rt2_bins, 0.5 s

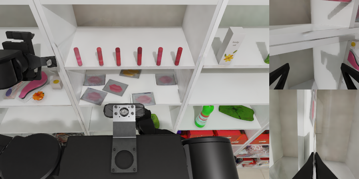R 340 -46 25, 96 24 -12, 11 4 99, 3. L 338 294 338, 93 -3 -36, -36 3 -93, 100. Camera -144 -15 715, 65 -2 -76, -2 -100 1

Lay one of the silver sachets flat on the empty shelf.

0 109 108 132 126 130 130 255 128 128 128 128 128 128 2
